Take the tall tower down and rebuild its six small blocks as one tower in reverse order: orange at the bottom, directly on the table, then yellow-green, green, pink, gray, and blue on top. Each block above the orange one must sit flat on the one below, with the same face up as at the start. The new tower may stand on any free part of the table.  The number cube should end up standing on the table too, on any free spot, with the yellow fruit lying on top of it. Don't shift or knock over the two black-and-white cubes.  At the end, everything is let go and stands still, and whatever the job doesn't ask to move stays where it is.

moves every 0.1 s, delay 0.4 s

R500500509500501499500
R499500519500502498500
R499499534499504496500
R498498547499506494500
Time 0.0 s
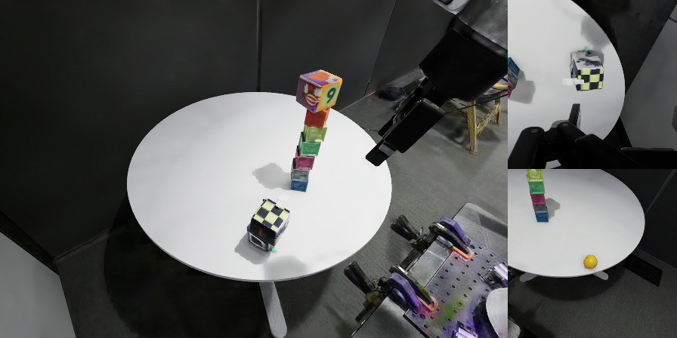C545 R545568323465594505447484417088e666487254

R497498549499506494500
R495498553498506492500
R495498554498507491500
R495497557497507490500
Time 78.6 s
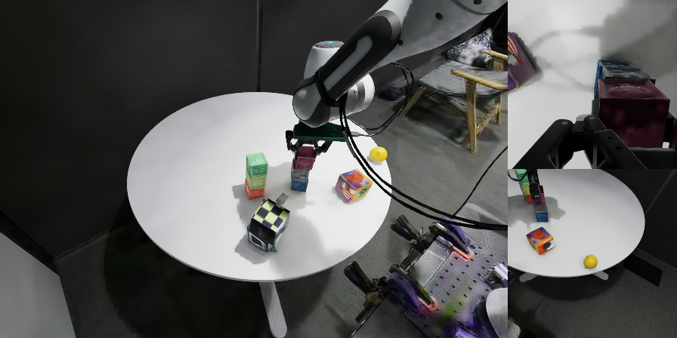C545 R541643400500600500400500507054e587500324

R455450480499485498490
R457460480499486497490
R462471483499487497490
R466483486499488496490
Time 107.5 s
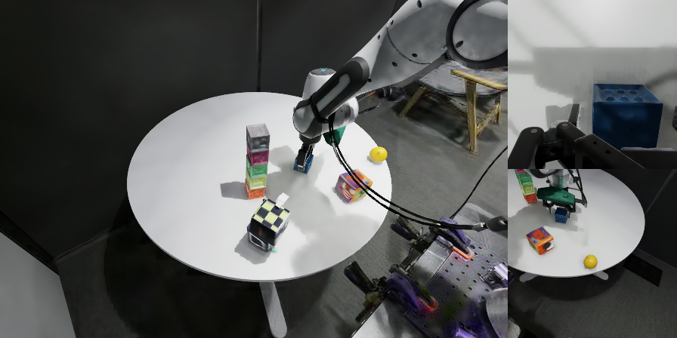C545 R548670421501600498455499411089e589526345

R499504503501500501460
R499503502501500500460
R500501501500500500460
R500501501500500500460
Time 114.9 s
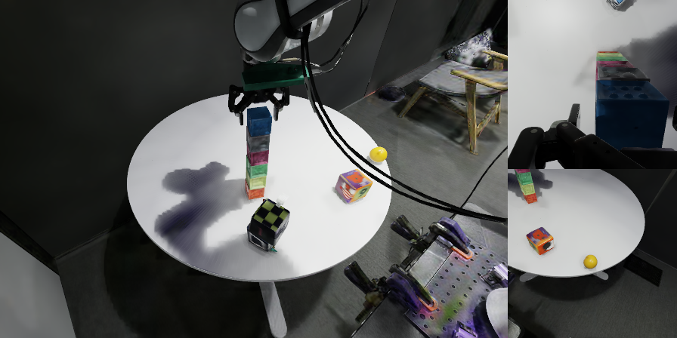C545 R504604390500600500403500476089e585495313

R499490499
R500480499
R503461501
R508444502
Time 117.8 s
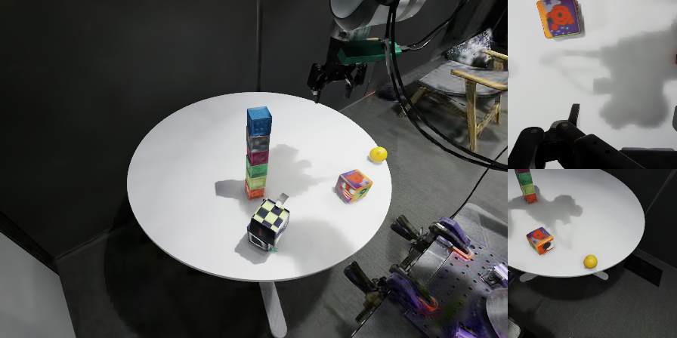C545 R556600410500600499403500475089e606484313

R532523512
R535527514
R529523513
R530524513
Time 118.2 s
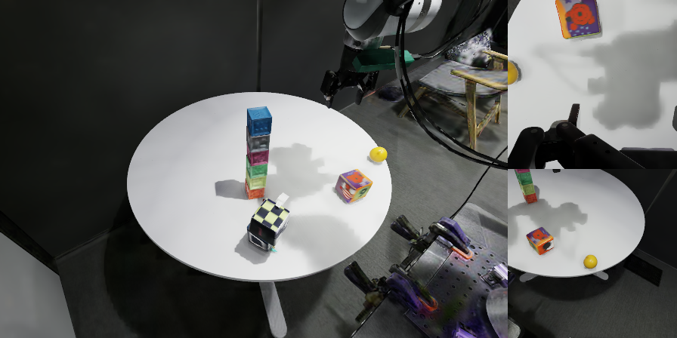C545 R565605412500600499403499475089e607484315

R530525514
R534528515
R529523513
R530525514
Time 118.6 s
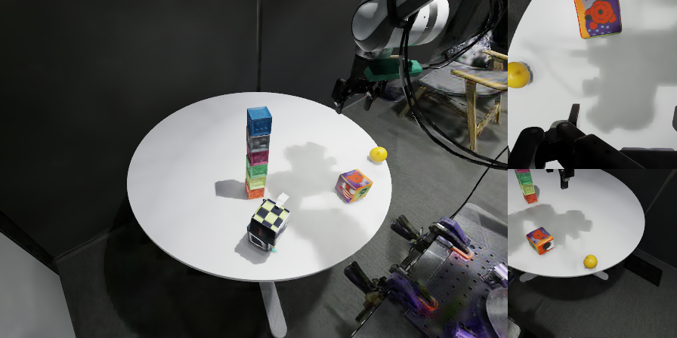C545 R574611415499600499403499475089e608486318

R530526514
R533529515
R527525513
R529526514
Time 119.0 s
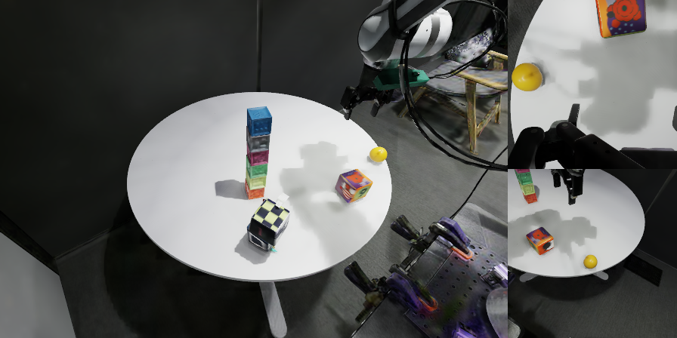C545 R583619418499600499403499475089e608488322

R528527515
R531530517
R524525516
R525527517
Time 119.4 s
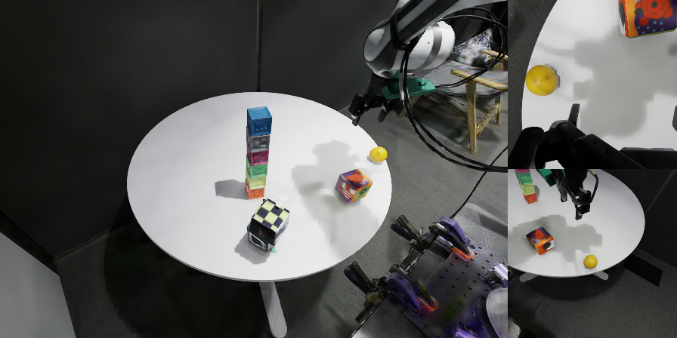C545 R593627421499600499403499476089e608492328

R525528519
R528531521
R523526519
R524528520
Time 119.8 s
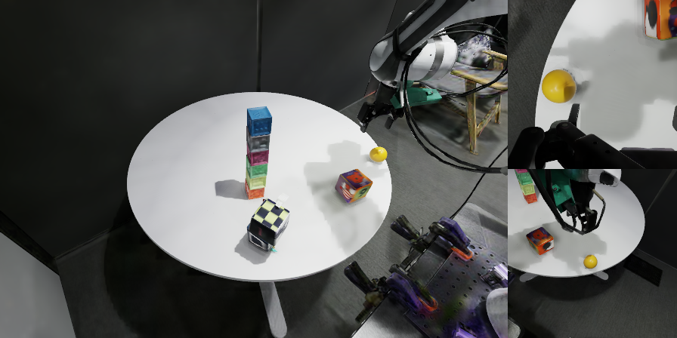C545 R602634423500600499403499476089e609495332

R522527519
R521527519
R520525518
R514519516
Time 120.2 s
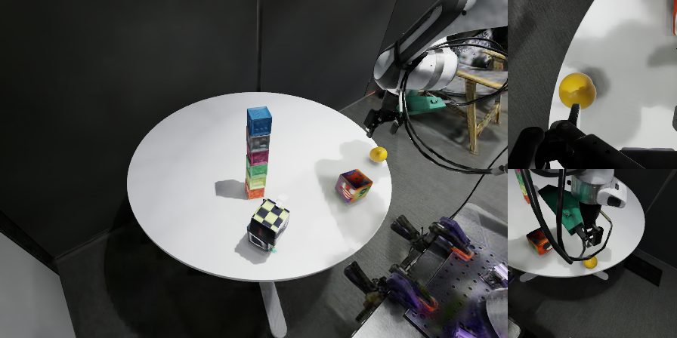C545 R611642426500600499403500476089e611500338

R511515515
R508512515
R507511514
R506510513
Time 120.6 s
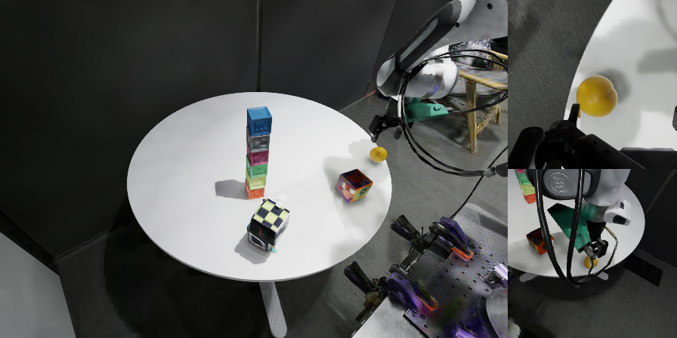C545 R617649429500600499403500476089e612504342

R506510512
R506510512
R506509512
R506508511
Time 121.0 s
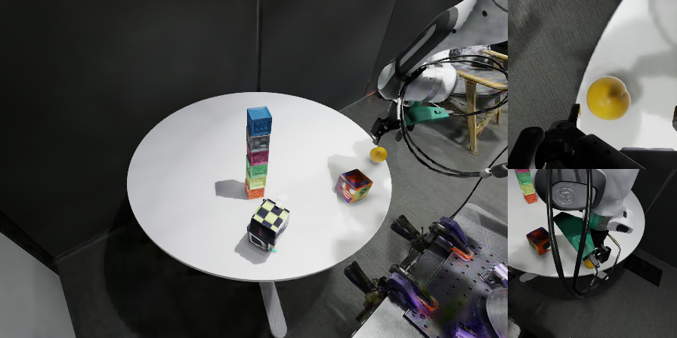C545 R620652430500600499403499476089e613507345

R504506510
R502504510
R500503509
R499502509
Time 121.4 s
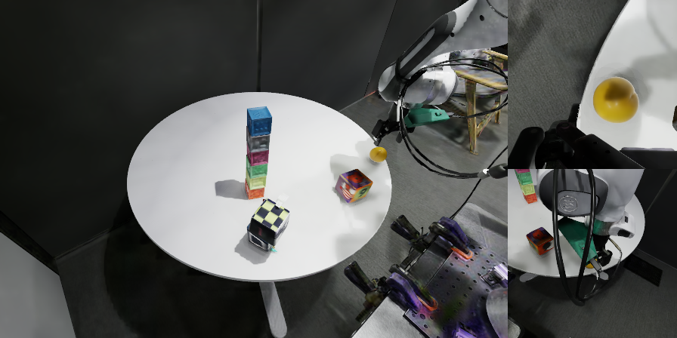C545 R622654431500600499403499476089e614509347

R499502508
R499502508
R500502507
R500502505
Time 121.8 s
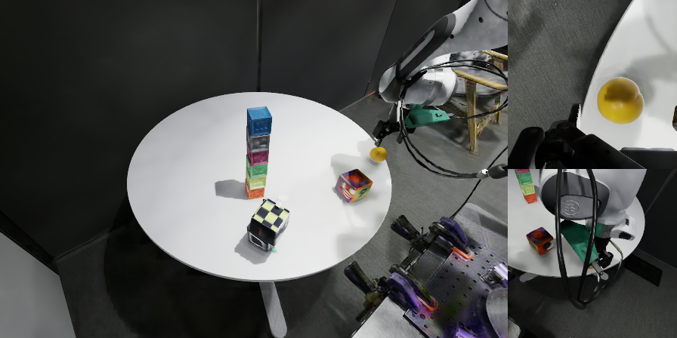C545 R623655431500600499403499476089e614510347

R500501503
hold
hold
hold
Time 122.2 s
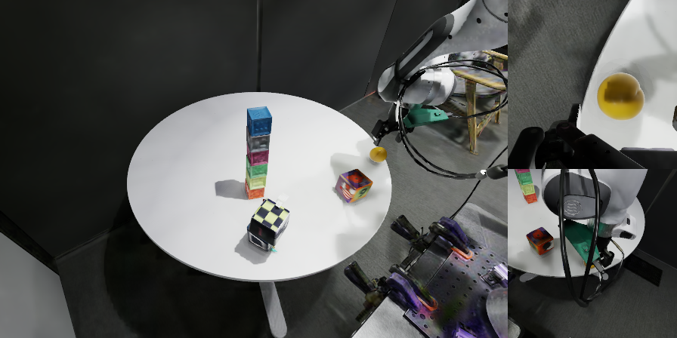C545 R622655433500600500403500475089e614510348

hold
hold
hold
hold
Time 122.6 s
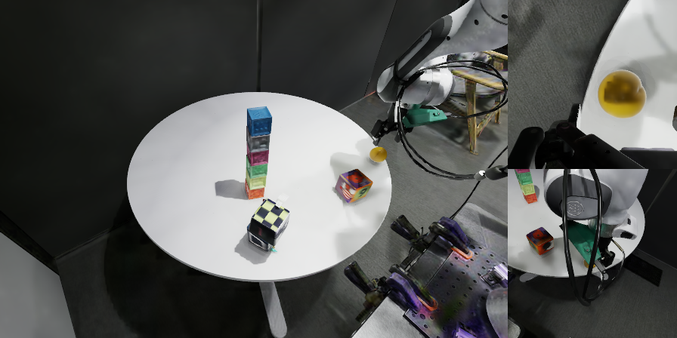C545 R622656434500600500403500475089e614512348

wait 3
R498513499
R496528500
R496539501
R497546503
R498542505
R499535506
R499522507
R499511508
R499505507
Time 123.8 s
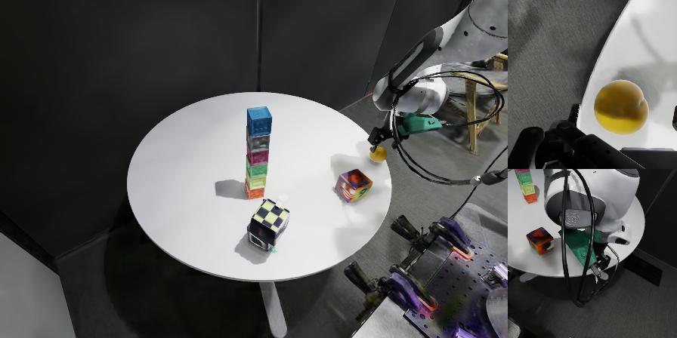C545 R622666432500600499403500475089e614517351

R498502507
R498502505501500500460
R498503504501500500460
R499503503501500500460
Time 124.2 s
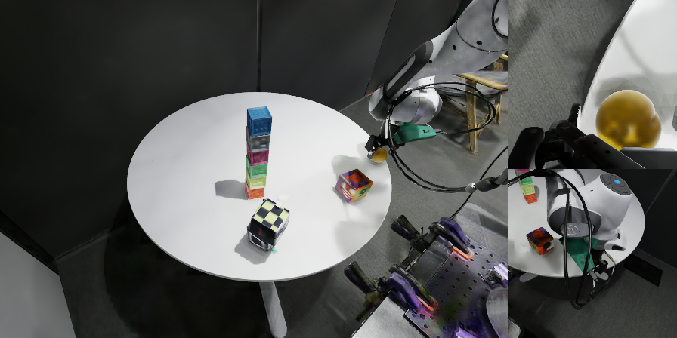C545 R622671433500600499403500475089e613521353

R499503502501500500460
R500502501500500500460
R500502500500500500460
R500502499500500500460
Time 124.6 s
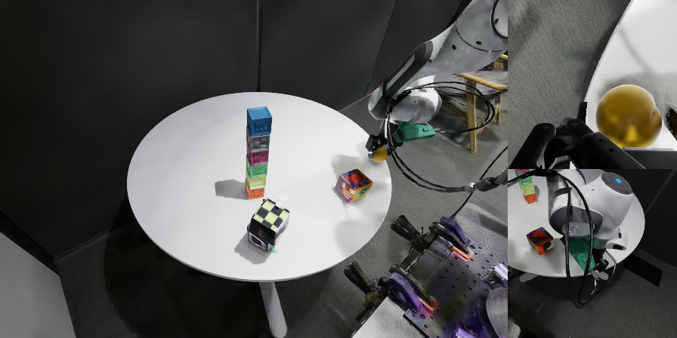C545 R621671434500600499403500475066e614521354

R500502499500500500460
R500502499500500500460
R500502499
R500502499
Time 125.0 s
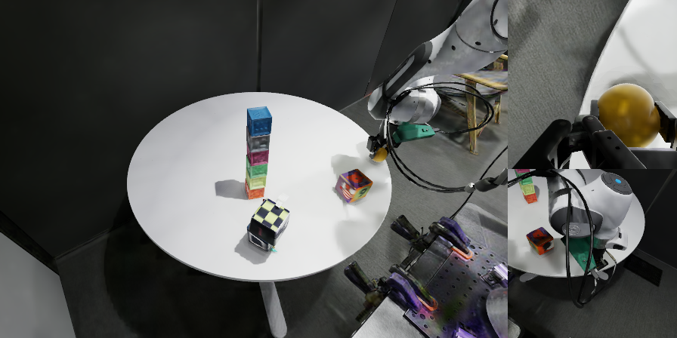C545 R621671434500600500403500475056e614522354

R500502499
R500502499
R500502499
R500502499
R500502499
R500502499
R500502499
R500502499
R500493498
R499484497
R490469488
R482454478
R471441463
R463433449
R473445453
R477453452
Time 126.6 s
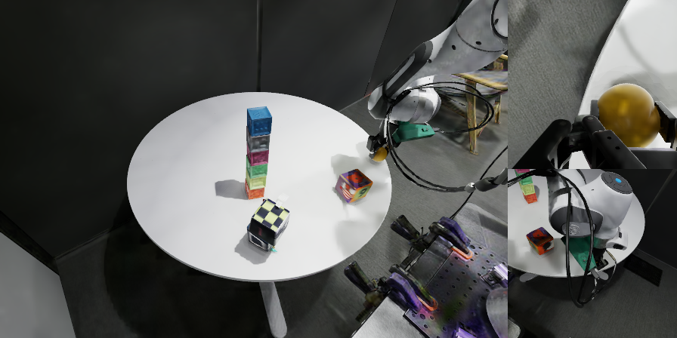C545 R620669434500600500403500475056e613519352

R482461453499502498490
R482465452499503498490
R487470459499502498490
R484472458
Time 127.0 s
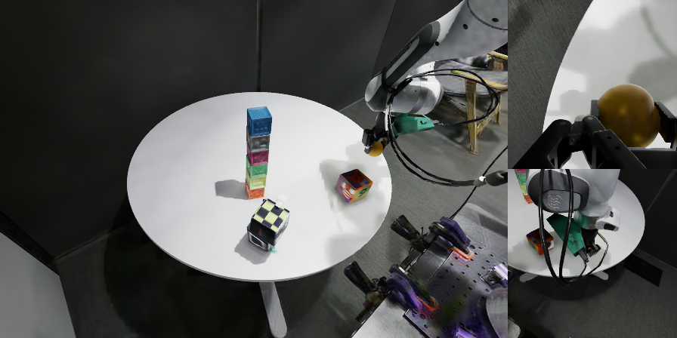C545 R608656426498600501404498473056e609508344

R482474456
R479475453
R483478459
R482481458
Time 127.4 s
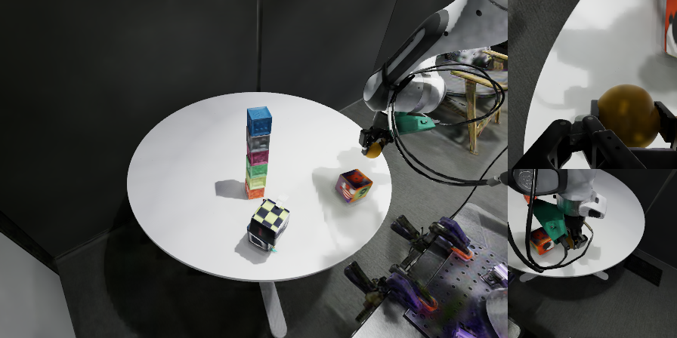C545 R602651417498600500403498474056e607501338

R484485459
R485488460
R487489463
R491488470
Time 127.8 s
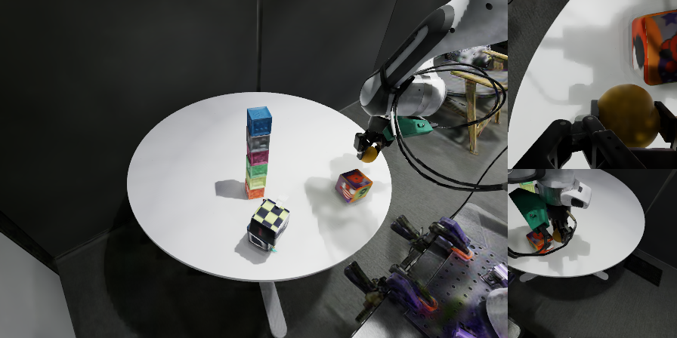C545 R594649408498600500404498474056e604497332

R494489474
R495490477
R496491479
R496491480
